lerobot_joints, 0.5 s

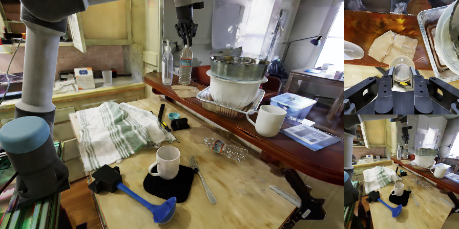R joints -185 -72 57 -90 -88 -9, 684 86 437, 25 2 -97, 7 -100 0, 26. Camera 103 -602 495, 53 71 -46, 82 -58 5
{"j1.pos": -185.0, "j2.pos": -71.7, "j3.pos": 57.1, "j4.pos": -90.2, "j5.pos": -87.6, "j6.pos": -8.8, "grip.pos": 30}

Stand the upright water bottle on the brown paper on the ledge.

{"j1.pos": -181.0, "j2.pos": -63.9, "j3.pos": 54.8, "j4.pos": -95.8, "j5.pos": -88.2, "j6.pos": -6.4, "grip.pos": 0}
